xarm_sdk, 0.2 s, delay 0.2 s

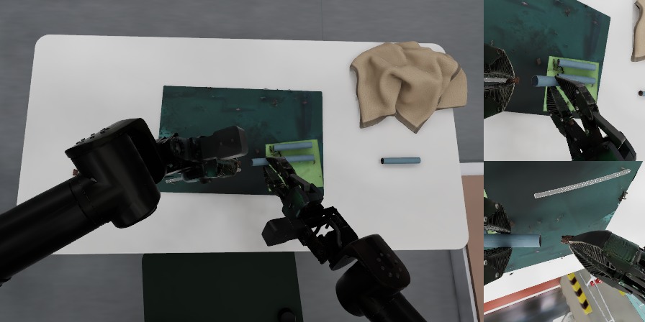R 427 -153 85, 77 37 -52, 63 -29 72, 17. L 428 -64 126, 4 -52 -85, -100 -7 0, 5. Camera 308 -34 850, 17 -7 -98, -10 -99 5
right.set_servo_cartesian([427.5, -152.8, 85.0, 125.7, -27.1, 97.6])
right.set_gripper_position(157)
left.set_servo_cartesian([427.7, -64.3, 126.1, -179.8, -31.3, -85.9])
left.set_gripper_position(41)

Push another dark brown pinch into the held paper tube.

right.set_servo_cartesian([427.4, -152.6, 85.0, 125.7, -27.1, 97.5])
right.set_gripper_position(96)
left.set_servo_cartesian([427.9, -79.4, 120.5, -179.8, -30.6, -87.0])
left.set_gripper_position(3)
